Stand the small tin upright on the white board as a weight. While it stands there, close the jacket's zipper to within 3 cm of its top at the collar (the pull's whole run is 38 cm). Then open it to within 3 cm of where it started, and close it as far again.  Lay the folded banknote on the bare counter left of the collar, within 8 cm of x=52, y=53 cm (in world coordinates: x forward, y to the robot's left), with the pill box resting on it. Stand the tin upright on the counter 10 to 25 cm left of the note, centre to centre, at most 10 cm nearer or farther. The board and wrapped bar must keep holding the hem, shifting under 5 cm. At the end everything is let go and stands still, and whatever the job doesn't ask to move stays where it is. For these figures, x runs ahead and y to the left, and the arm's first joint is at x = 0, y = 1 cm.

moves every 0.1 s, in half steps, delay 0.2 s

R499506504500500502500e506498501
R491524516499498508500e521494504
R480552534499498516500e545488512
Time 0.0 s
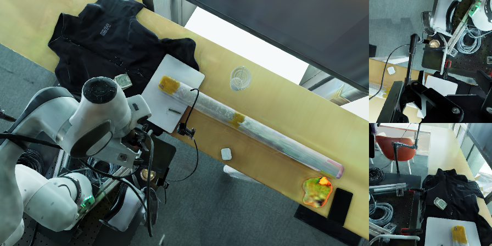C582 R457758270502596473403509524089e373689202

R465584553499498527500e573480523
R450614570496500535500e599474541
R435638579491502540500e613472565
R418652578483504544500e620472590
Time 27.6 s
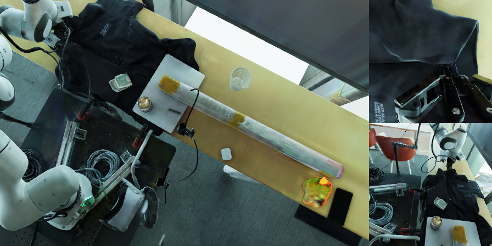C582 R367862401498600502412497547008e356733300

R525502490495504495492
R543502480495504495492
R582502459495504495492
R617502440495502495492
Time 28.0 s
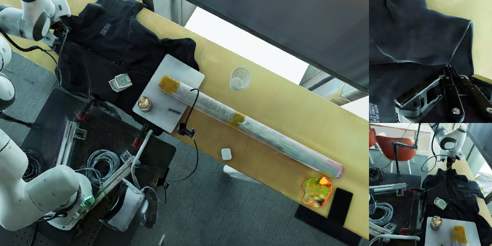C582 R366863402498600502412498547008e356734301

R643500426
R652494418
R652490418
R648486419
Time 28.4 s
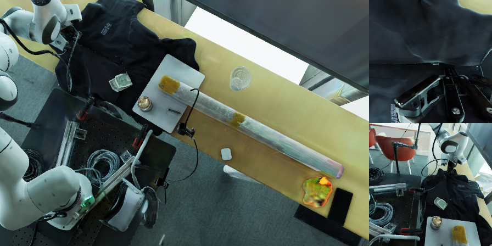C582 R380865396500600499412501547007e359732301

R644486419
R642486420
R640486422
R639486422
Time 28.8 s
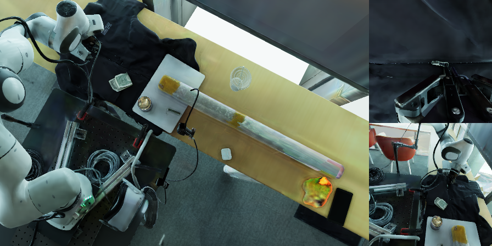C582 R401866385500600498412501548007e366727301

R637486425
R635486425
R635488427
R633488427
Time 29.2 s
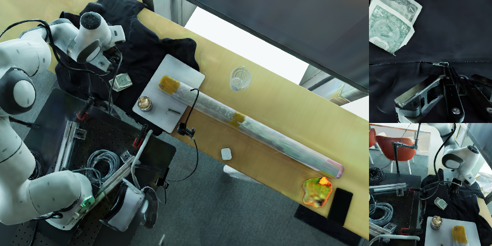C582 R422866374500600498412501548007e375723301

R611488440
R589488452
R556486470
R531486482
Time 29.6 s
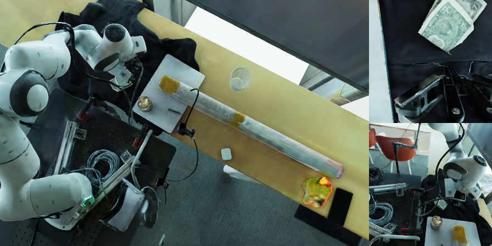C582 R442866364500600498412501548007e384721302

R511486492
R502488498
R481486507
R466486516
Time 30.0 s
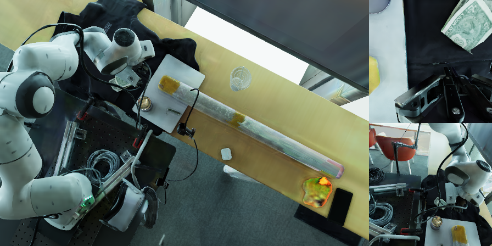C582 R448866361500600498412501548007e387721301

R427486535
R392484554
R364484567
R355486573
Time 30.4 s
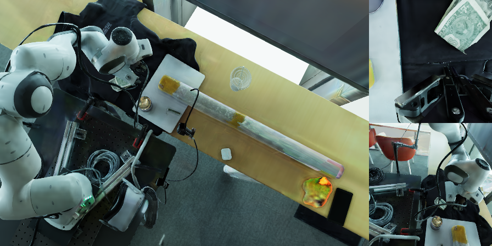C582 R443866363500600498412501548007e385721301

R354488571
R362490567
R367494564
R371498562
